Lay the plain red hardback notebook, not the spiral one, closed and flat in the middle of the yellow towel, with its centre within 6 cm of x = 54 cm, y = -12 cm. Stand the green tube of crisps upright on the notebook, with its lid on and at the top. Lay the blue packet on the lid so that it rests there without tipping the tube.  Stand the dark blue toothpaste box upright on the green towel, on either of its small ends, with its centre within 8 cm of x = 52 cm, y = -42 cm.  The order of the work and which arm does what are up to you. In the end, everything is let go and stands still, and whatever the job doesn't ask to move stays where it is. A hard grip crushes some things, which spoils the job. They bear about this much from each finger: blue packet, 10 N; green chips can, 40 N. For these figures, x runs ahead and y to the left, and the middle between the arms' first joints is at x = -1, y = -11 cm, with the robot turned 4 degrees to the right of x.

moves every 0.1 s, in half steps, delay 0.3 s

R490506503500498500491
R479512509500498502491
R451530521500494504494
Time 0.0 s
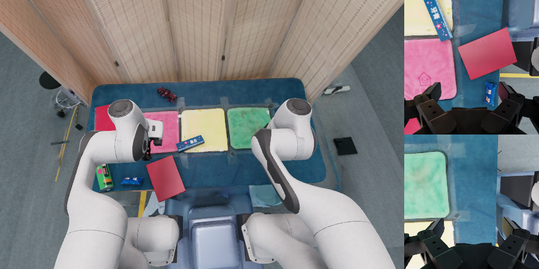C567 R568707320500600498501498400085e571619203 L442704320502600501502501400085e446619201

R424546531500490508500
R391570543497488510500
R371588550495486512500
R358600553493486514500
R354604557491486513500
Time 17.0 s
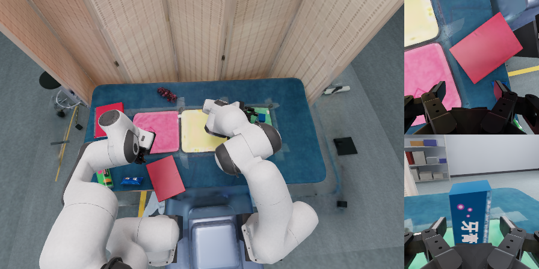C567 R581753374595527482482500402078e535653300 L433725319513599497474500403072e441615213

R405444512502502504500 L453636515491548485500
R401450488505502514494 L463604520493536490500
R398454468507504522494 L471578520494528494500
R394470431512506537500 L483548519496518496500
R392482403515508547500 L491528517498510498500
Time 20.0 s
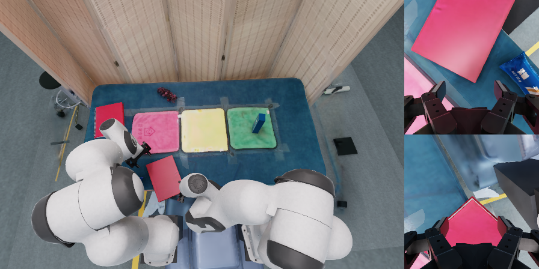C567 R474759284476597509463500407072e550614247 L420759321521596482436500423072e438614256

hold
hold
hold
hold
hold
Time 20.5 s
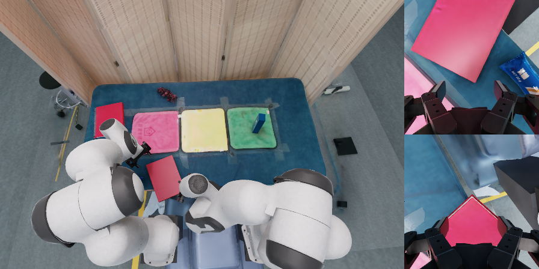C567 R473759284475596510462500407072e550614247 L420759321521596482436500423072e438614256

hold
hold
L502500496
L502500496
hold
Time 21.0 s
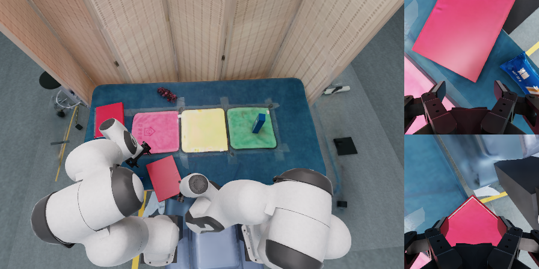C567 R474759285475596510463500407072e550614247 L420759321521596482436500423072e438614255

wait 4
R502506500 L500506500
R502512500 L500512500
R502528500 L500528500
R502544500 L498544502
R502560500 L498564504
R502572500 L496580504
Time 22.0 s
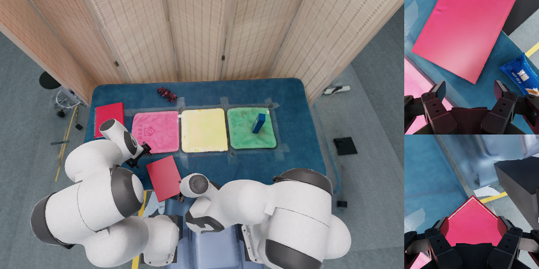C567 R474759285475596510463500407072e549615248 L421759320522596482436500423072e438614256

R500574502 L496584504
R496572504 L496582504496504504500
R492560506 L494570506496504504500
R487550509 L491560509
R485536511 L489546513
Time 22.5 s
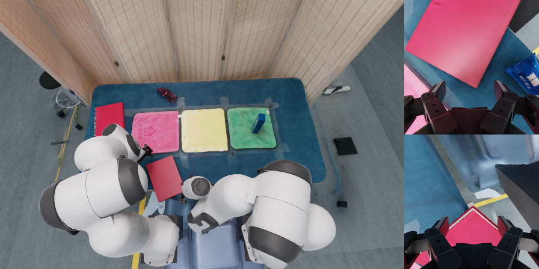C567 R476769284475596510463500407072e541618254 L421767320523596484437502422072e439616262

R485528513 L489536515
R485518513 L489526515
R487512513 L491520515
R487508513 L491518513
R489506511 L493516514
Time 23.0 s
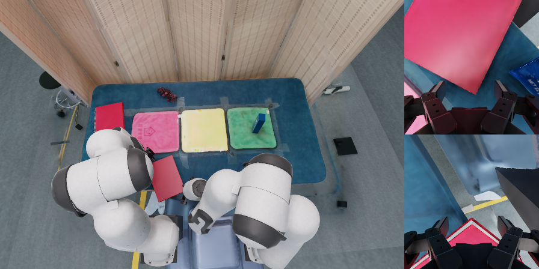C567 R476776283475596510463500407072e534623259 L422774319522596483436501423072e440619270

R489506511 L493516512
R491506511 L493516510
R491506509 L494514508
R494504506 L496508504
R494504500 L498504502
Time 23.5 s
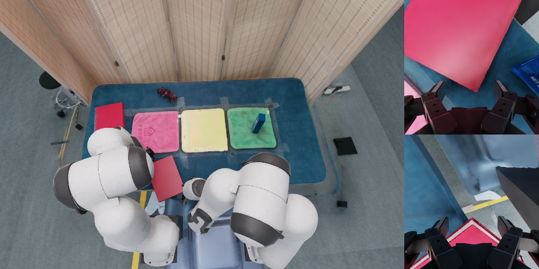C567 R475776284475596510462500407072e533623260 L421775320522596483436500423072e441620272

R496500496
R498500496 L502496500
R500498496 L502494500
L502494500
L502494498
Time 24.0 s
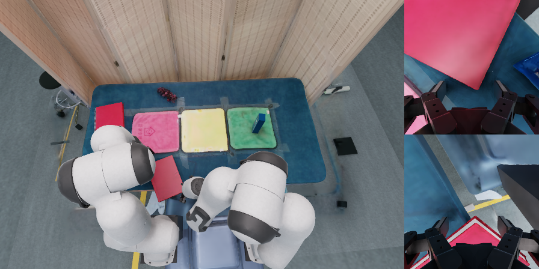C567 R474777285475596510462500407072e532624261 L420777321521596482436499424072e441621275

L502494498
L502494498
L502494498
L502494498
L502496498
L502496496
L502498496
L502500494
L500500494
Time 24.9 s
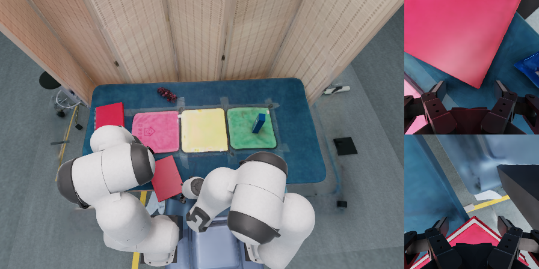C567 R474777285475596510463500407072e532624261 L420777321521596482436500424072e441621275

hold
hold
hold
hold
hold
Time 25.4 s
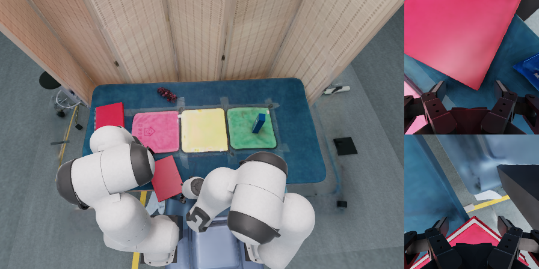C567 R474777285475596510463500407072e532624261 L421777321521596482436500423072e441621274

R502498498500502502468 L500500502500500500468
R498498500500502502468 L502500498500500500468
R498498500500502500471 L502500498500500500472
R498498500500500500480 L502500498500500500482
R498498500500500500489 L502500500500500500492
hold
